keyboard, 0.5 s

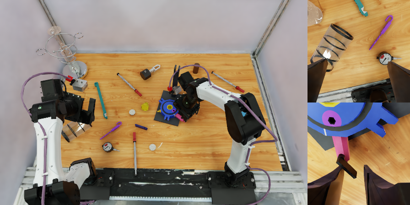R 148 920 451, -20 98 4, 71 11 69, 31. L -311 757 387, 16 82 55, 96 -1 -27, 93. Camera 962, -2 86 50, 100 2 0

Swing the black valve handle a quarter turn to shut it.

-
